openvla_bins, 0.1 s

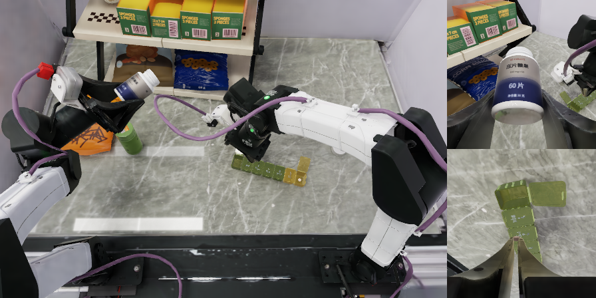R 69 21 757, -25 34 91, 47 -77 42, 7. L -194 -117 597, 77 -62 14, 63 69 -35, 50. Camera 755, 2 -45 -89

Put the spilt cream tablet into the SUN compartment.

127 128 129 129 126 124 5 128 128 128 128 128 128 24
